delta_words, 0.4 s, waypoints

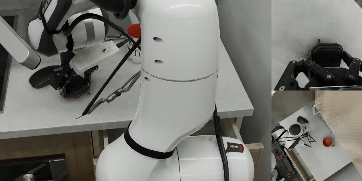R -173 799 880, -6 100 -1, -72 -5 -69, 81. Camera 990, 0 67 74, 100 0 0

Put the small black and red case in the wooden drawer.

R right 5 up 14 near 4 tipnear 1 tipleft 2 close 48
